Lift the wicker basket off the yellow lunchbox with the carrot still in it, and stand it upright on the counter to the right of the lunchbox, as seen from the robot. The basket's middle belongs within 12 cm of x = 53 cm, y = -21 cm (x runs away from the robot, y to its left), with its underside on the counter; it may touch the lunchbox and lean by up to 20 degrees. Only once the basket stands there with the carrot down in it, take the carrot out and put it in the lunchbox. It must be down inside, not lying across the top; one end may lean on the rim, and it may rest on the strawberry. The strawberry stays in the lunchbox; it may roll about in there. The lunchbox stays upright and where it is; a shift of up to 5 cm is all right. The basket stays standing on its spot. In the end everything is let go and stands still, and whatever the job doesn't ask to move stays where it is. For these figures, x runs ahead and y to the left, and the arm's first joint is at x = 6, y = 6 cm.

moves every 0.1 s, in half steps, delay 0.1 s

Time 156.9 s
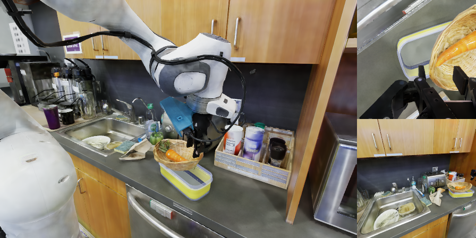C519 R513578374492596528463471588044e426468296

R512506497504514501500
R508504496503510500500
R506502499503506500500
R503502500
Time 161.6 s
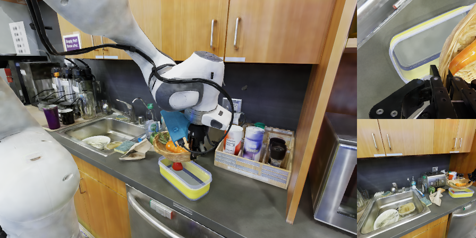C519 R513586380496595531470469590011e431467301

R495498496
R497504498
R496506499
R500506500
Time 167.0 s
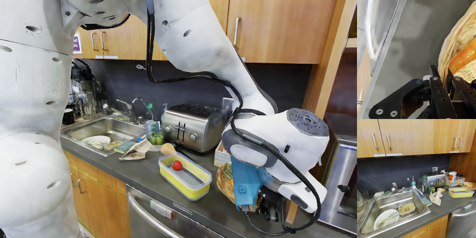C519 R561611347507594534514465593017e467475328

R511502496501500498522
R511500496503500500512
R511500496
R508500496
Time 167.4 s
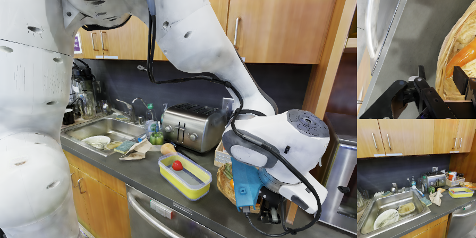C519 R562612347507594534514466593044e468475329

R506502499
hold
R499500504
R496498505
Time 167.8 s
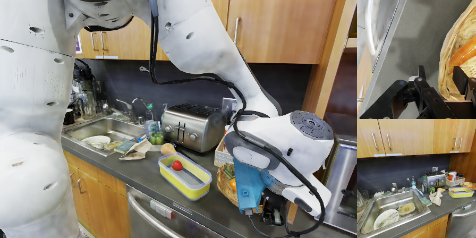C519 R563612346508594534514465593044e469476329

R496498502
hold
R496468489499504502500
R494436478499508502500
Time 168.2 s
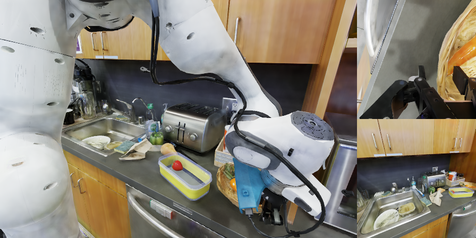C519 R563612347507594535514465592044e469475328

R490420480494522505500
R483412490491534508500
R474422515490544510500
R462440537489548512500
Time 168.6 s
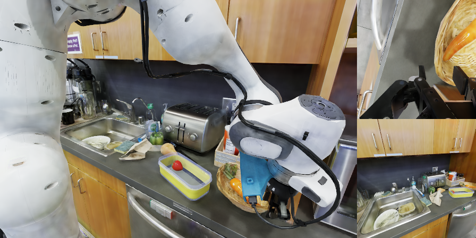C519 R565603343508595530524469592044e465473325

R459462552489548512500
R461476556487550510500
R466486555486550509506
R469490554486552509506
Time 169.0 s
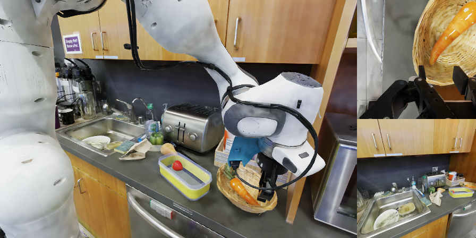C519 R562597350507597523547477585045e459471323

R472490557487552508507
R475490559487552508500
R477486560485550506506
R481484561485550506500
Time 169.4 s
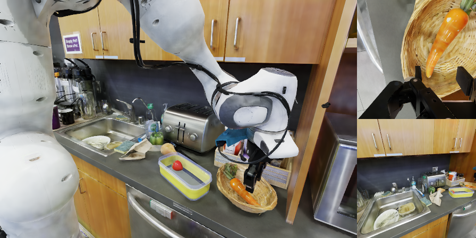C519 R559597358506599514568486572053e458470324

R485486544489536504500
R487488540491534506500
R489492532490532507500
R490494533490530507500
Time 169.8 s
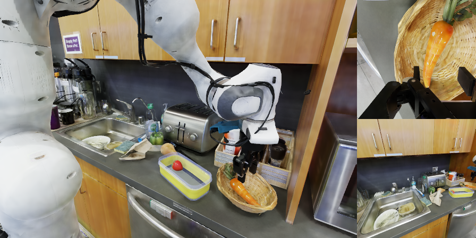C519 R556595365505600508581491558057e457470326

R494496525489522504500
R495498526490520503500
R496498522490518503500
R493498522490518503500
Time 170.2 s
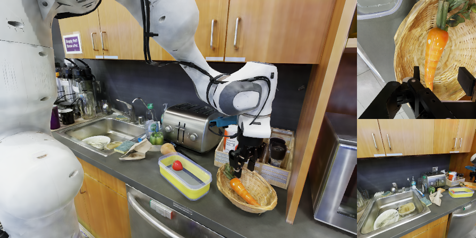C519 R555595369502600505587495549057e457471328

R493496522490518503500
R495496524490518503500
R495496524492516504500
R497498518493512502500
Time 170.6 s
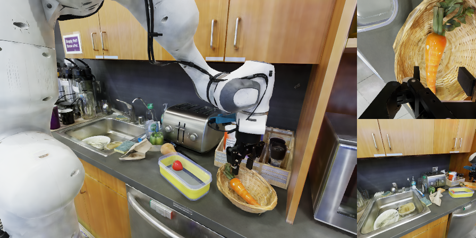C519 R555595372501600503591498541057e458471329

R497498510494508501500
R497500508494504501500
R496498505494504501500
R496498505
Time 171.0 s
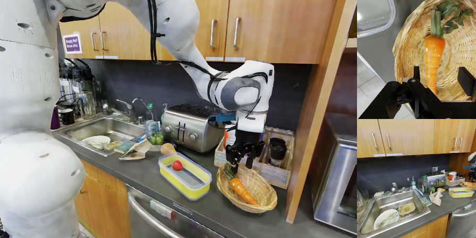C519 R555595373499600502592500539057e458472331

R498498506
R498498506
hold
hold
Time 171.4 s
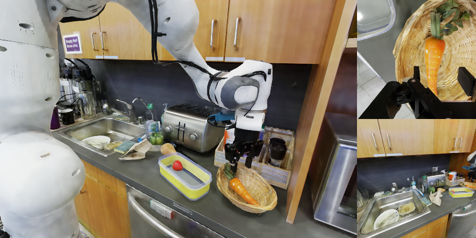C519 R554594374499600500593501538057e458472331

R501500496
R502500494
hold
hold
